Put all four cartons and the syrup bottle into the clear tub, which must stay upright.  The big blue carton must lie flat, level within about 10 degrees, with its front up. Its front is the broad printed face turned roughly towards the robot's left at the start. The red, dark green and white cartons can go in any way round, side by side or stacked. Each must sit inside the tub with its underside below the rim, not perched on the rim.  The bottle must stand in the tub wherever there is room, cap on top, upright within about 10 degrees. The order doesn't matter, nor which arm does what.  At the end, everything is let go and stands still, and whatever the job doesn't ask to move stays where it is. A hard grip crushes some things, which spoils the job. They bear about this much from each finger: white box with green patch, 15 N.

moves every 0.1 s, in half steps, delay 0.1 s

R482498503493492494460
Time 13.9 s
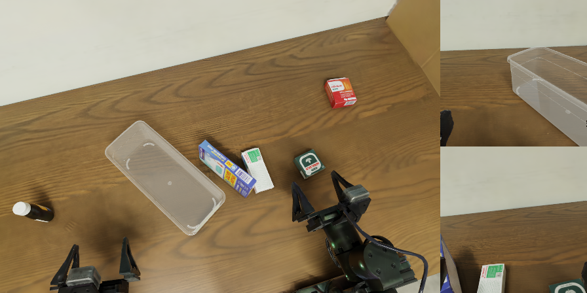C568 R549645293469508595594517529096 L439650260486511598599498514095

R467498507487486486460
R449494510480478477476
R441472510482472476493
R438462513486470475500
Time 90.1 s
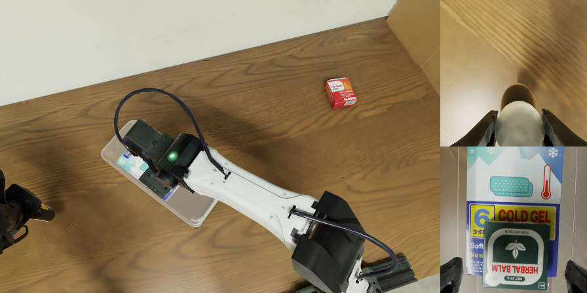C568 R465662302471593521559499581072 L390656278462587530561499580029

R548410535507510511500 L576404527512542508490
R567426549509514511500 L579394530516544511490
R583448552508514509500 L579394528516544509490
R587472544505512504500 L580398526514544508490
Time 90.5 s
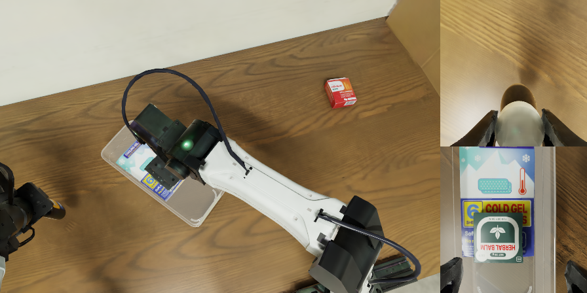C568 R473652307470592526564499577072 L402649280469588537575499566029

R584484541505510504500 L581402524514544508490
R580482538505510504500 L583402522514546508490
R582476539505510504500 L586404521515546506490
R580472538507510504500 L586404519515546506490
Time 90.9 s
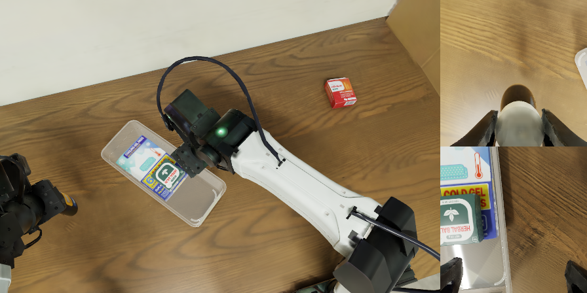C568 R485653312473592528569499572072 L412642281475588541586500551029

R580474540507510506500 L589410518515546505490
R582476539507508504500 L591414516515546505490
R583478537505508504500 L594420515516546503490
R581478536507508504500 L596424514516546503490
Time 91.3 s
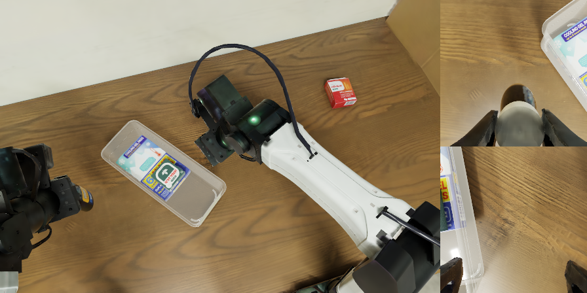C568 R500651319475591532575498566072 L426635283487588546596500528029

R579478536507508504500 L597434512516546503490
R579478536507508504500 L599440512514548502490
R579480536505508504500 L598456514508546500490
R580482534505508504500 L597470518506546500490
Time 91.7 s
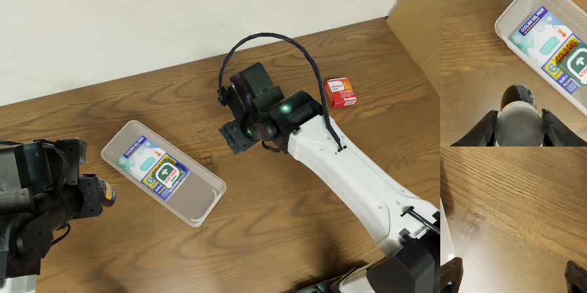C568 R512650325476591535580498560072 L440632285498587548600500505029

R556484523505504504500 L570476517504532499490
R554486520505502504500 L571482513504532499490
R561486526507504504500 L580476513507536498490
R578490533505508504500 L596474514509542498490
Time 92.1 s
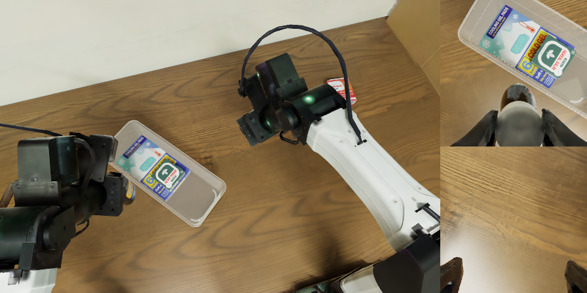C568 R522650330478590537583498556072 L451634287506588546599500488029

R583494535506510502500 L602476514509544497490
R576510533502508501500 L600476515509542497490
R570526531498506499500 L595474516511540497490
R553528524 L575470516511532497490
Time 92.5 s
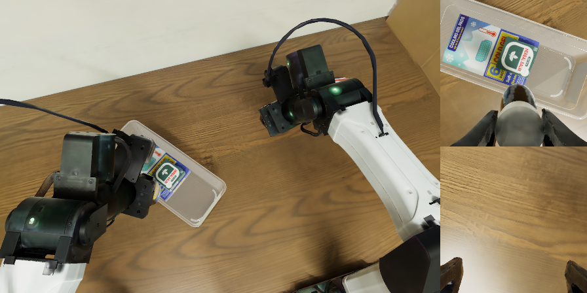C568 R534650336480590540587497549072 L465636288515589543595499468029

R557530527496504501500 L577470514512532495490
R564528531498506501500 L585470515512536495490
R576524539499508502500 L594478513510540495490
R579518542501508502500 L595484511507542496490
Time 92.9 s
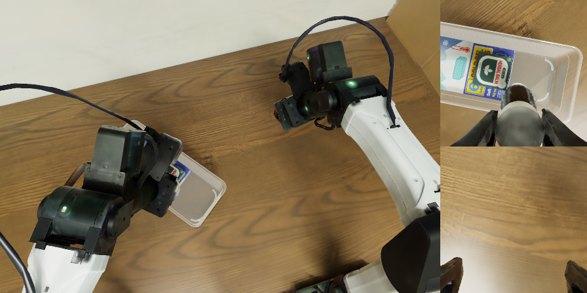C568 R543653340482590540589498545072 L474637289521589540590499455029

R577518542503508503500 L567480507507530496490
R576514545505508504500 L544472507508518494490
R576512545506508502500 L526464505510510495490
R576512545504508501500 L523462507510508495490
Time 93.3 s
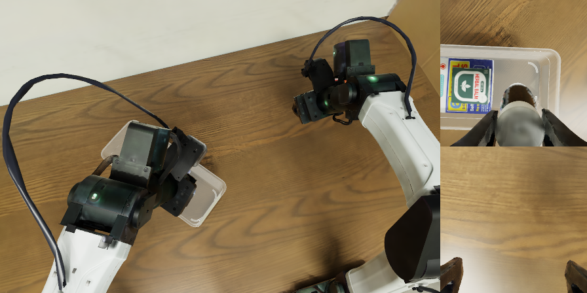C568 R557657346485590541593499537072 L481639289526590536583498445029

R578508548506506502500 L522466504510506495490
R579504550508508502500 L522466504510506495490
R581504551508508502500 L518472501507506496490
R579506550508508502500 L512478501506504495490
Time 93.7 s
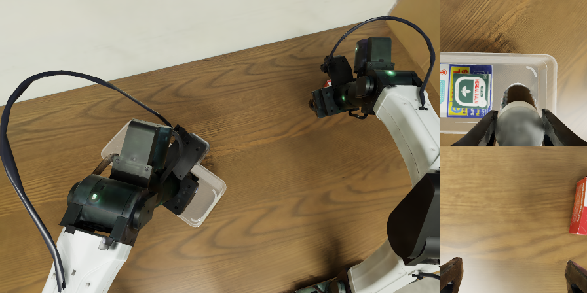C568 R568660351487590543595499532072 L483637290527589538582499443029

R580508549508508502500 L504486499
R578508546508508502500 L501494498
R556502535508504502500 L499494498
R551500534506502502500 L499494498
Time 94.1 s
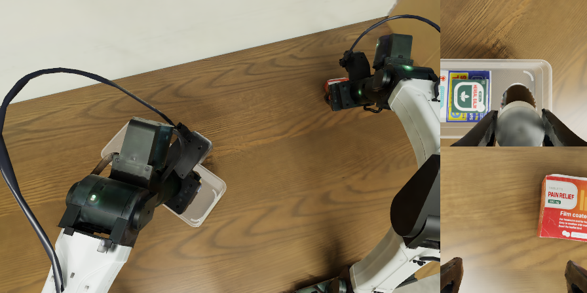C568 R581663357490589545597499524072 L484635290529588538581498442029

R546498534506502502500 L499494498
R551500534506504502500 L499494498
R545502524 L499494498
R538504520 L499496498
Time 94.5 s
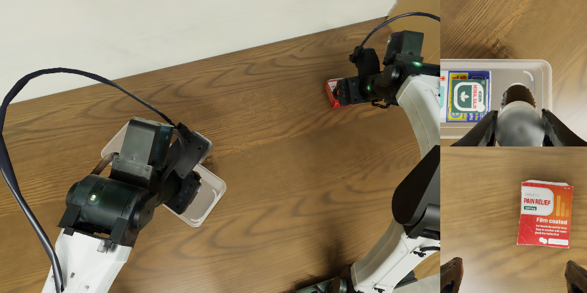C568 R587664360491588546598499522072 L484635290529588538581498442029

R532504518503500503500 L498496499
R528506517501502502500
R528506517
R527506516
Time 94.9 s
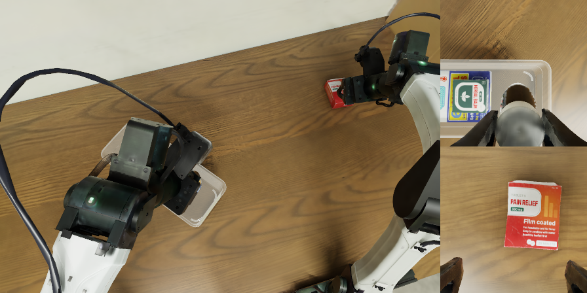C568 R589665362491588546598500520072 L484635290530587539581498442029

R527506514
R530504513501502502500
R524502511
R520498510
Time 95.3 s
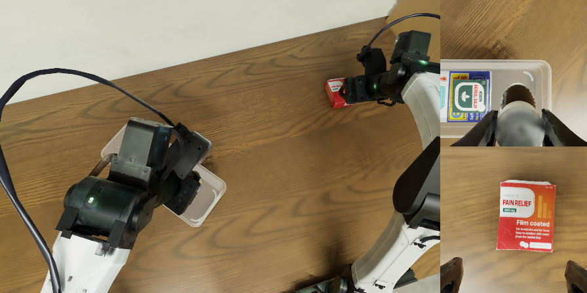C568 R592667363491588546598500519072 L484635290530587539581498442029

R514498510
R514498510
R514498508
R514498508
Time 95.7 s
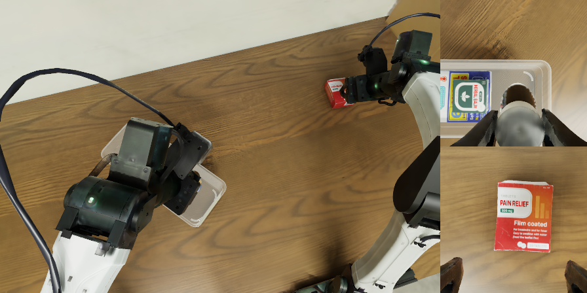C568 R592667363491588546598500519072 L484635290530587539581498442029

R513498506
R507500504
hold
hold
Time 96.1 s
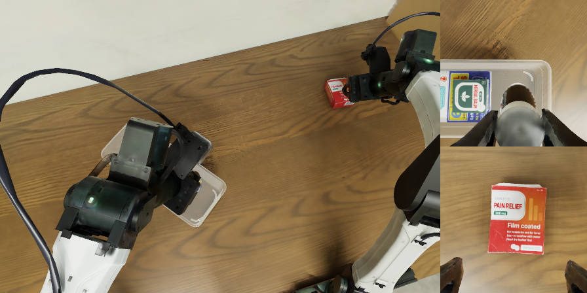C568 R593667364490588547598501519072 L484635290530587539581498442029

hold
hold
R494512505500500500523 L496508493504500499490
R489526507498500499523 L492516485507500498490
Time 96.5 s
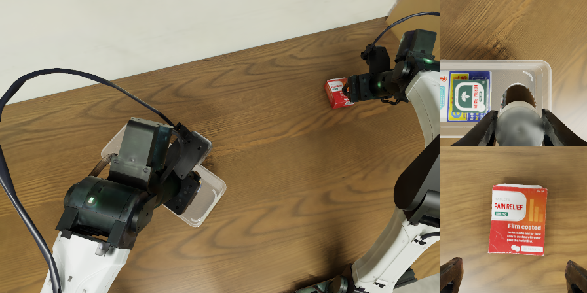C568 R593667364490588547598501519084 L484635290530587540581499442029

R489538517500502500511 L492544483
R489544522 L496566486
R489548522 L497586491
R487548523498506499500 L497592491493502502490
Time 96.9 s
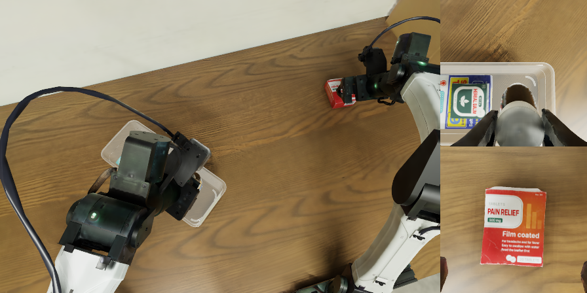C568 R594673367490588547598501519095 L484642290531584544581501442029

R486540527 L497594491491502503490
R486530525 L498590491491500503490
R489524522 L498586491489500503490
R491514516 L497570491486500504490
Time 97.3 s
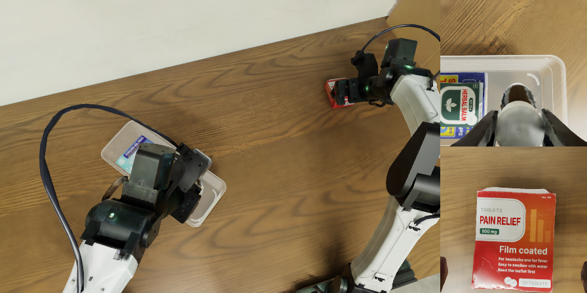C568 R593680370490588547598502518095 L484652290531585544581501441029

R491514516 L497568491486500504490
R490516518 L496568493489500503490
R489518517 L497570491489500503490
R489518516 L495568488486500504490
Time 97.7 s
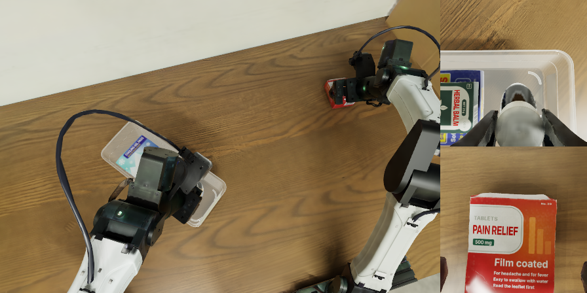C568 R593682372490588547598501518095 L484657290531585542581500441029

R488512511 L497556489489500503490
R492510514 L498548491491500503490
R494510513 L500546492493500502490
R496514513 L500548494493500502490
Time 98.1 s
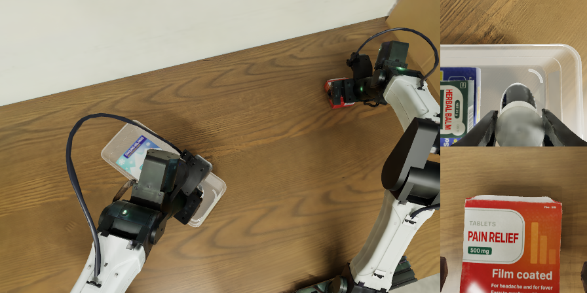C568 R593684373490588547598501518095 L484660290531585542581500441029

R496518513 L498550491491500502490
R496516513 L500550492491500503490
R497510512 L499544489491500503490
R496504507 L499540489491500503490
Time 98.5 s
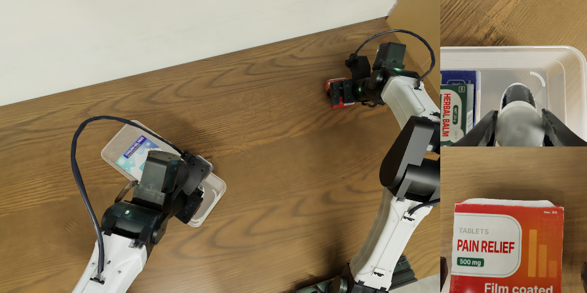C568 R593687374490588546598502518095 L484662291531585543581500441029

R496498507 L499538489491500503490
R496498507 L499536489491500503490
R496498507 L499536489491500503490
R496498507 L499536489491500503490
R494500505 L499530489493500502490
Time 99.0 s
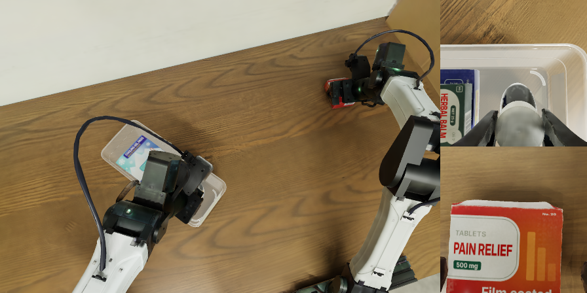C568 R593687374491588547598501517095 L484665290530586541581500441029

R493500502 L500518494
R496500501 L501506498
hold
hold
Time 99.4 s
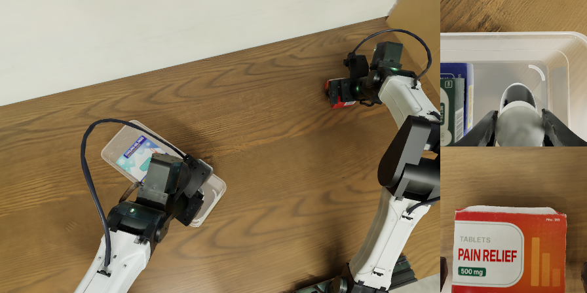C568 R593687375492588547599500517095 L484667289530587539581499441029

hold
R501500498500502500460 L498500499500500500527
R500500500500502500460 L498500499500500500527
R499502498500502500460 L498500499500500500521
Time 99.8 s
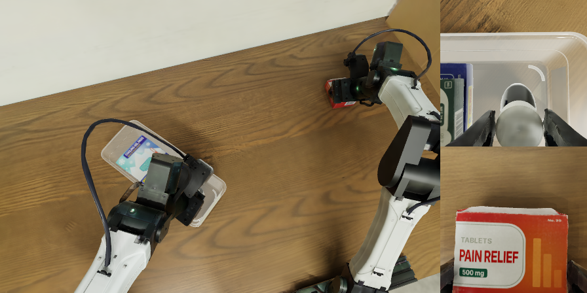C568 R593687375492588547599500516067 L484667289530587540581499441054

R499502498500500500460
R499502498498500499460
R497502495498500501460
R492472493500498500490 L494482498502498501500
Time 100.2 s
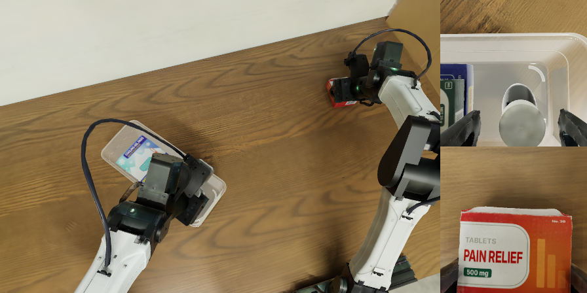C568 R593687375493588548599500516067 L484667289530587540581499441054

R487442494504498499490 L492464498504498499500
R483414495507496498490 L490444499509498498500
R480386498513496498490 L488422505516498496500
R465384492515494498490 L489410503516498496500
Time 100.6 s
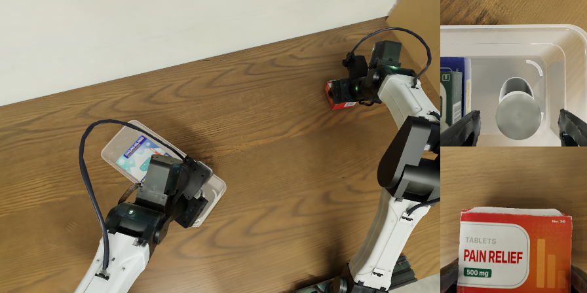C568 R590684373491589545599501517067 L483665287530587539581499441054

R447396480513492498490 L486408498514498496500
R432418468506488500490 L472422481511496497500
R424440461502488501490 L461436463509496498500
R428446460502488501490 L454454451507494498500
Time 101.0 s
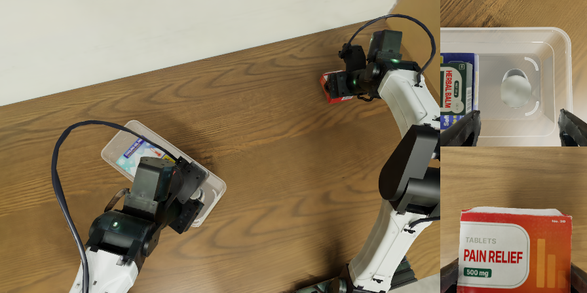C568 R580673370489587548597499523067 L480655284530586542581500442054

R430442461504490499490 L451476440504494499500
R434434462506490500490 L451492433502494499500
R434432464506490500490 L451496433501494498500
R434434462506490500490 L453494434502494499500
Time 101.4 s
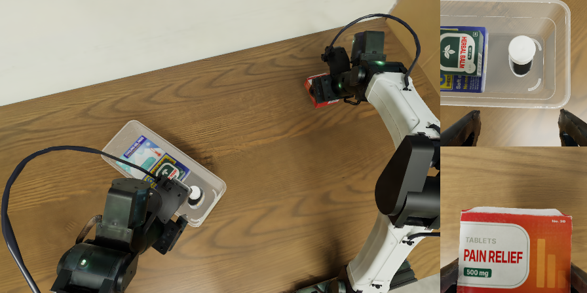C568 R569669365486588546596500529067 L473653275528585544584501445054

R434440462506490500490 L455494434502494499500
R433442459504490501490 L455496433502494499500
R433442459504490501490 L455496434502494499500
R435442460504490499490 L460508438496496499500
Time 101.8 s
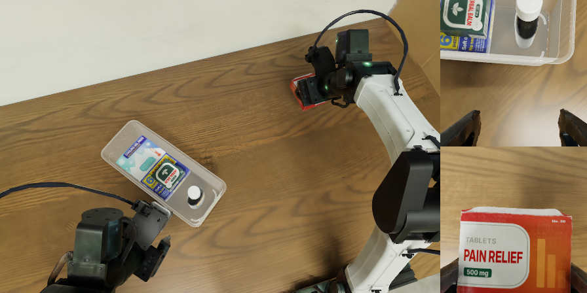C568 R555662359482587545593500537067 L464653262525585546587502450054

R435442460504490499490 L464518439490498499500
R435436464506490500490 L478516460492502498500
R437432467508492502490 L491504481
R461440478510496503490 L500496492
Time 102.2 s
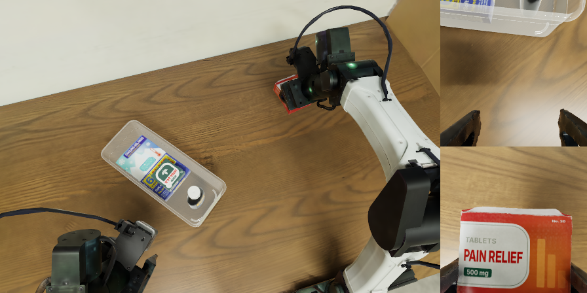C568 R543657354479588543590500544067 L460656255524587543588500452054

R460440480510496503490 L502496492
R454440474508494502490 L500496494
R437438467508490502490 L500498494
R428430468510490503490 L499498496
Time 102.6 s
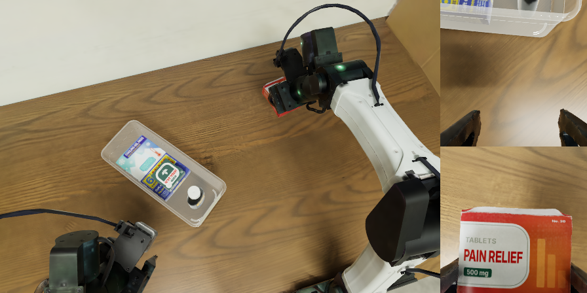C568 R534654349477588541588500548067 L460655255525587543587500451054

R429428471512490503490
R431426473513492504490
R431432473513492504490
R431438473512492503490
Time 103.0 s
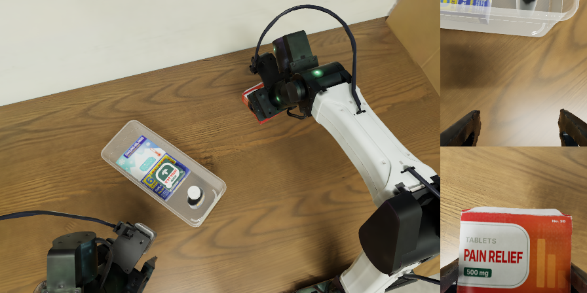C568 R522651344474588539584501554067 L460655255526587543587499450054

R430458475508492502490
R432474478504492501490
R454480486
R451490488502496501490
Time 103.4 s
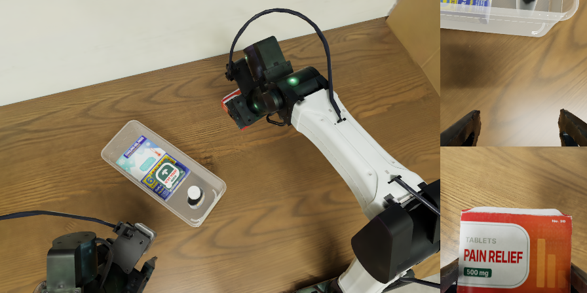C568 R510649338471588538580500560067 L460655255526587543587499450054

R444500485500494500490
R430502477500492500490
R424498473502490501490
R424494475504492501490
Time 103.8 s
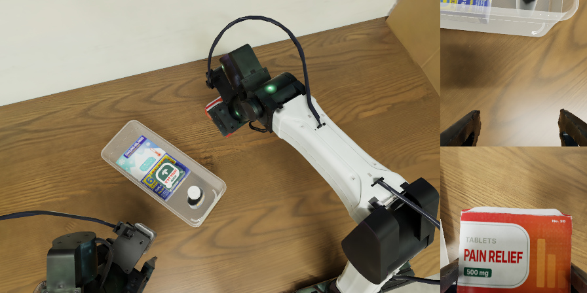C568 R500650334470588535576501564067 L460655255526587543587499450054

R425490478504492501490
R425492478504492501490
R427494478504492501490
R428496477502492501490
